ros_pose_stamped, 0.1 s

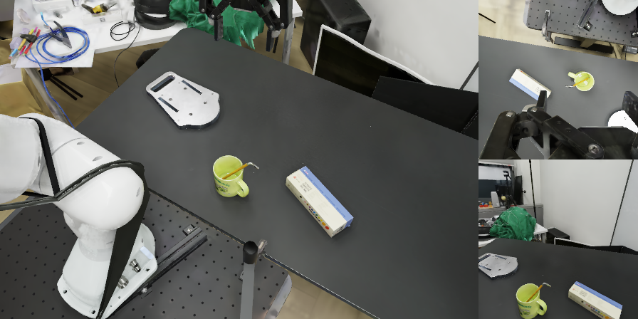R 313 -128 576, -22 -10 -97, -16 98 -7, 87. Camera -144 -395 1010, 48 29 -83, 51 -86 0
pose: {position: {x: 0.3134, y: -0.1281, z: 0.5759}, orientation: {x: 0.078, y: -0.989, z: 0.043, w: 0.117}}
gripper: {position: 0.0874}

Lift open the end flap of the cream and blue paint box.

pose: {position: {x: 0.3151, y: -0.1347, z: 0.5648}, orientation: {x: 0.053, y: -0.991, z: 0.042, w: 0.116}}
